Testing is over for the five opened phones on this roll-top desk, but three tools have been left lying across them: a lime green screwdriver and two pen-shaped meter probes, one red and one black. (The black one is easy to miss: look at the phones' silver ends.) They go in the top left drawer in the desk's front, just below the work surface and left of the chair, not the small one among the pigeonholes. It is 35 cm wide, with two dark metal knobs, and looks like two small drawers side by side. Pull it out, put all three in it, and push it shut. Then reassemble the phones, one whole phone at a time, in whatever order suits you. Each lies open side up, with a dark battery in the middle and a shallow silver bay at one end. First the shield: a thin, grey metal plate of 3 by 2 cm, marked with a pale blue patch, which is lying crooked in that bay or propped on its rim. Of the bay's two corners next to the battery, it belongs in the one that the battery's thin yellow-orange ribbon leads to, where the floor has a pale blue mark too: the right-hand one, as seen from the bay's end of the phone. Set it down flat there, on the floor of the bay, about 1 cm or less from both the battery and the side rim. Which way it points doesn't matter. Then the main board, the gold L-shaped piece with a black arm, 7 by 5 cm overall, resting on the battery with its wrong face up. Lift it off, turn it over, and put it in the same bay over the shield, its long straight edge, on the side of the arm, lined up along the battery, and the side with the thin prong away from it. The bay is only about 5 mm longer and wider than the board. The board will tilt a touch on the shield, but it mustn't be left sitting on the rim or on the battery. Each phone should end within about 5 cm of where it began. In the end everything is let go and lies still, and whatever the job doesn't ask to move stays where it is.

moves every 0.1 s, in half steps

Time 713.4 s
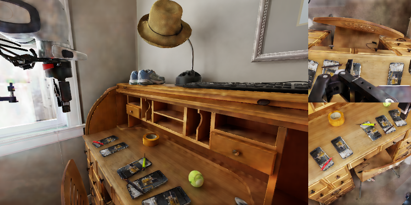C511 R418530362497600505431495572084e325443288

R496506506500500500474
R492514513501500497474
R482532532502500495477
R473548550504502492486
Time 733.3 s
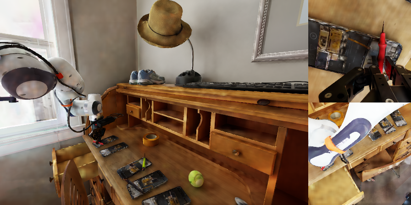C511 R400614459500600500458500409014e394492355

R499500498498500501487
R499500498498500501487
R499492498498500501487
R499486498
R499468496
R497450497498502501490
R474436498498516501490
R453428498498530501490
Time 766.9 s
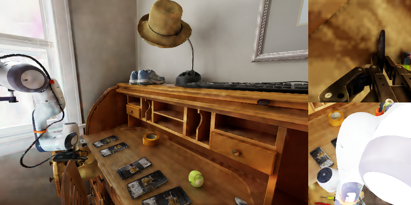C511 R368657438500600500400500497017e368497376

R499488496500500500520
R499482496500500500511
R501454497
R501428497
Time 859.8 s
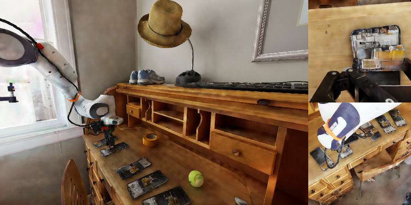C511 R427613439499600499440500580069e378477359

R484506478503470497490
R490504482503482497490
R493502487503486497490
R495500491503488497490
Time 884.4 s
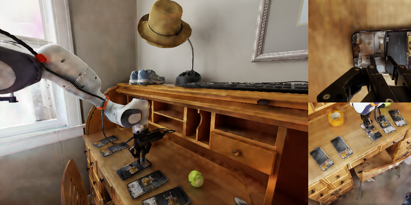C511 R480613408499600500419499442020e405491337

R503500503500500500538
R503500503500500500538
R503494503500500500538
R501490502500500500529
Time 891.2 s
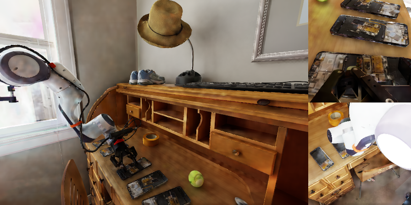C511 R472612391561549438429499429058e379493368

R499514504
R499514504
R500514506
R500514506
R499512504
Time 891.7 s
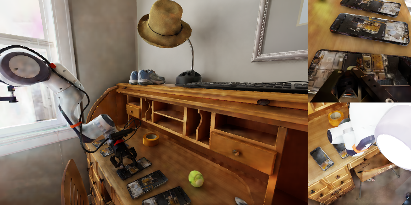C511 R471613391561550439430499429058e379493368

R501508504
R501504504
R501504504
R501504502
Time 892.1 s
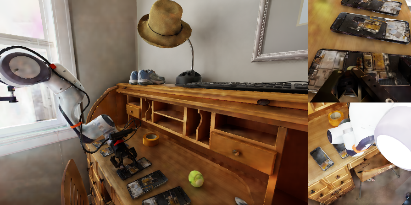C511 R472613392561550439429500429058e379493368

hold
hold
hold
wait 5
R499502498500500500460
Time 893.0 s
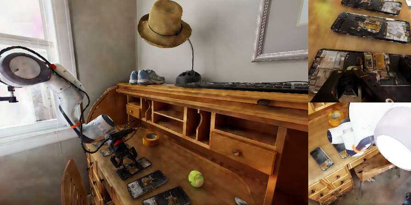C511 R472613392561550439429500429056e379494368

R499500498500500500460
R499500498500500500460
R497502499501500502460
R497502499501500502460
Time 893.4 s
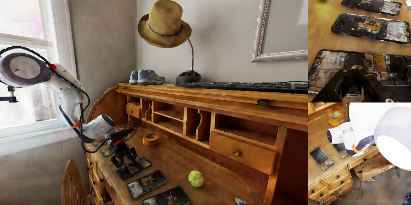C511 R472613392561550439429500429046e379493368

R497502499501500502460
R497496499
R497492499
R498478501
R498466501503502503490
R498456501513506512490
R497446503522510522490
R496442506538516535490
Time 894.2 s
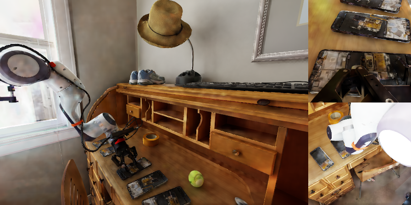C511 R472612393557556440427501432046e381491366

R493436505548520547490
R489434500556522550490
R486436496560522551490
R480440497563520548490
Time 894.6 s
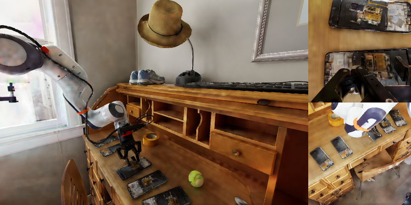C511 R474608395533583455418501442046e388482354

R474444498563520548490
R470448500565518545490
R469450502565518541490
R470458504566518538490
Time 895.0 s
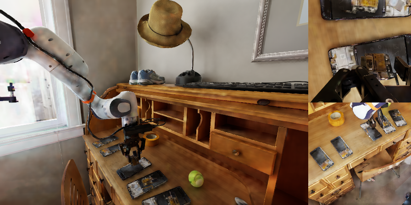C511 R473604397508599485411500454046e394476340

R469464502568518536490
R469472502569518533490
R471478502569518529490
R472482504571518526490
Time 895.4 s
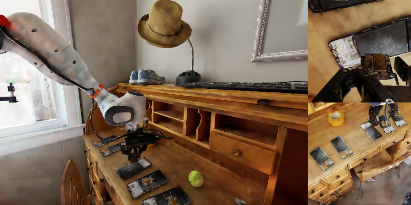C511 R473601399492598518406499465046e399474326

R471488508572516524490
R472494512573516521490
R475498513574518518490
R477506514567516515490
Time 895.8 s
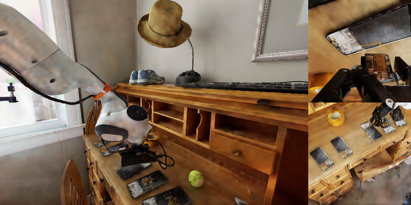C511 R472600399486580558402499478046e405479306

R478510516562514512490
R479522518542506506490
R478532521529502503490
R476534521515496499490
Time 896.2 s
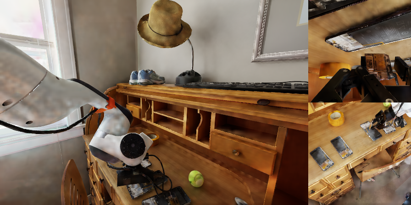C511 R472603398487565575401498485046e410489291

R476530523508494497490
R479520520503492497490
R483514517501492496490
R485510512499492496490
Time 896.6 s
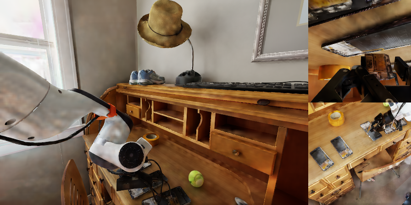C511 R471607400488562578401498486046e412494290

R484508510499492496490
R482506510499492496490
R482506510497492497490
R481504511497492497490
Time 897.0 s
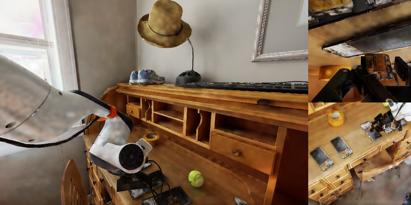C511 R471608400488562578401498487046e412495290

R482504509496492495490
R482502509496492495490
R482502509497492497490
R484502503497494497490
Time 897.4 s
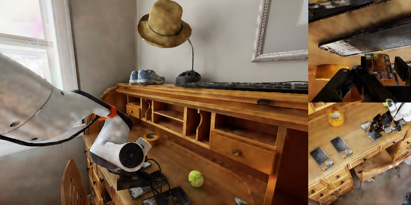C511 R470608402487562578401499484046e412495291

R490502497
R495502491
R498502488
R498498488
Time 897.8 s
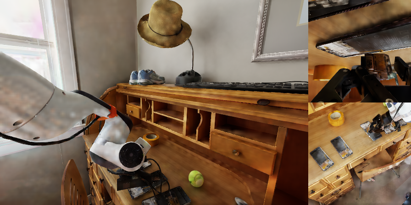C511 R470608402487562577401500483046e412495291

R495496493
R495496498
R496498499
hold
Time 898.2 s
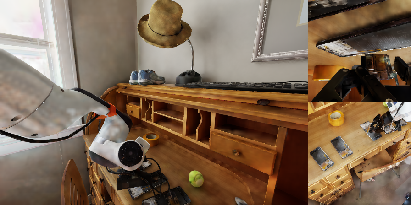C511 R469608401487563577402500483046e412493292

hold
hold
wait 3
R501500502501500502522
R501498502501500502522
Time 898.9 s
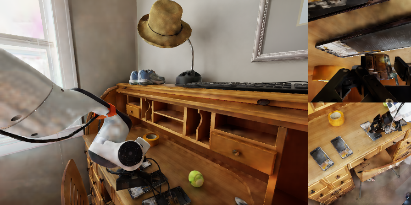C511 R469608401487563576402500483050e412493292

R501498502501500502522
R501498502501500502515
R501494502501500502507
R501488502
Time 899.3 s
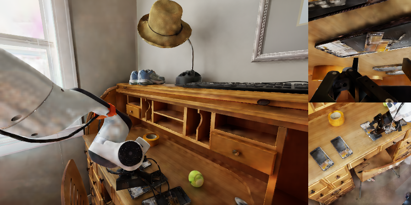C511 R469608401486563576402500482068e411493292

R503474501498500501500
R503462501494500500500
R502462499478500497500
R499468498462500494500
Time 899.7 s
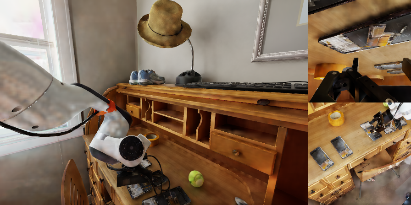C511 R470605401487565574401499483068e410489295

R494486494441500489500
R492498490425498486500
R493504486418498482500
R498502484415500481500
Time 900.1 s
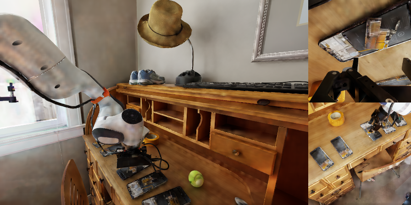C511 R469605402490587549402498483068e404477314

R500504483418500482500
R503510478420500484500
R505526477432500488500
R504540475444500490500
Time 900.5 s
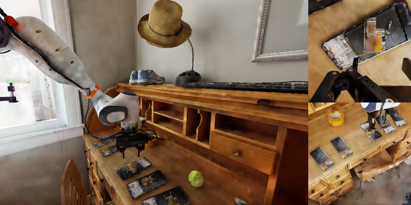C511 R469602402498599513401500483068e394471333

R507550476462500494500
R507556476478500497500
R508556480487500500500
R506552481492498501500
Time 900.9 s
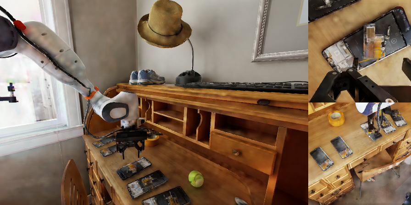C511 R469604400500600503401501484068e392472339

R505548485492498503500
R501542491494498502500
R500542494494496502500
R498542494494496502500
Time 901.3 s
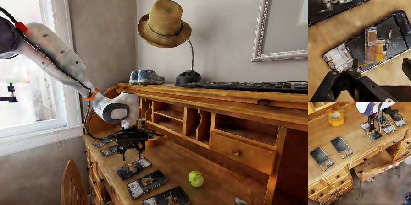C511 R470605399500600501401500484068e393473339

R499538496
R500528500
R501512502
R501500504
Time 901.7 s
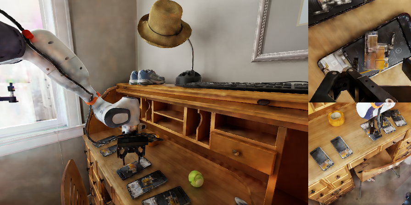C511 R470611399499600499401499483068e395476340

R501492502
R498492501
R497494497
R494496496
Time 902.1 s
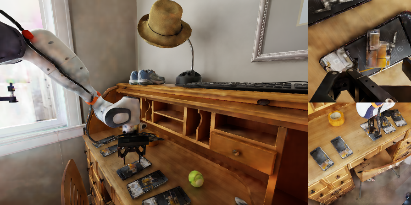C511 R470610399499600500401500483068e395477339

R494496496
R494496496
R495496498
R495496498
R497496497
R497500497500500500490
R497506497500500500490
R497516497500500500492
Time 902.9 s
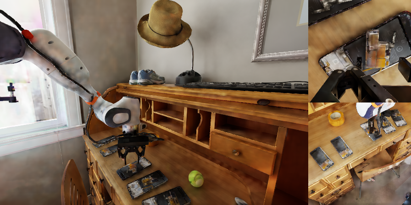C511 R470610399499600500401499483058e395477339

R497524497
R499526498
R502526499
R507524502
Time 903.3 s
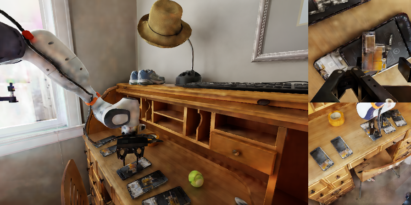C511 R468612398498600499402498483058e395477339

R510524503
R510522505
R513520506
R513518506
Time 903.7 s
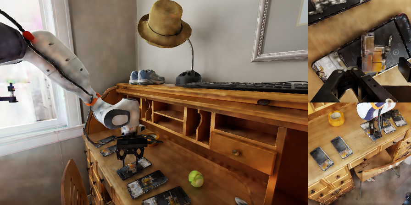C511 R468612398498600499402498483058e395477339

R513518506
R513516506
R510512505
R510506503
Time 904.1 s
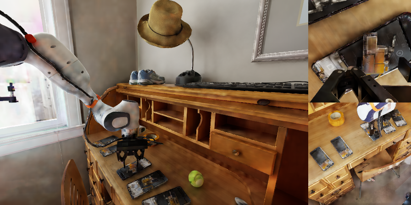C511 R469614399499600500401499483058e396478340

R507500502
R505498502
R503498501
hold
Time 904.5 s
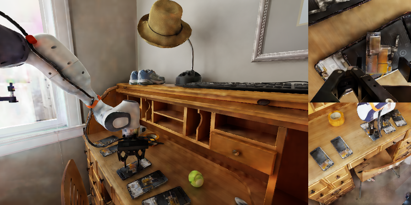C511 R470614399499600501401500483058e396479340

hold
hold
hold
R497500499498500501460
R497502499498500501460
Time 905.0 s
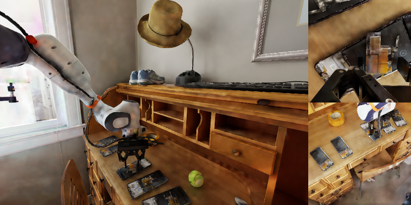C511 R470615399499600500401500483050e396479340

R498500501498500501460
R498500501500500500460
R497500499500500500460
R497500499500500500460
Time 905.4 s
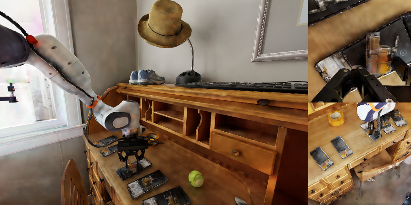C511 R470614399500600500401500483046e396479340

R497496499
R497492499
R499478498
R499466498
R502458499500520500490
R504454499498538501490
R509458501499572503490
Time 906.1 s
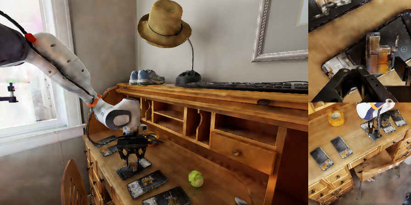C511 R471612399501600500400501495046e395478340

R513466506501598502490
R517474511503616503490
R517478513503624503490
R520482514503628503490
